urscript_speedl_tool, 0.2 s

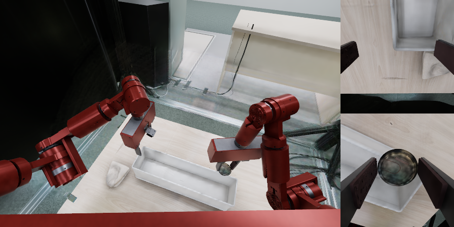R 204 581 248, -1 100 1, 100 1 8, 48. L -105 582 350, 0 100 0, -35 0 -94, 94. Base. Camera 727, 0 75 66, 100 0 0

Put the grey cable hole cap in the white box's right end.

speedl(in_tool([-0.048, -0.007, -0.003, -0.02, 0.00, -0.01]), a=5) # right
rq_move(243) # right
speedl(in_tool([0.000, 0.000, 0.000, 0.00, 0.00, 0.00]), a=5) # left
rq_move(0) # left
set_base([0.000, 0.000, 0.00])
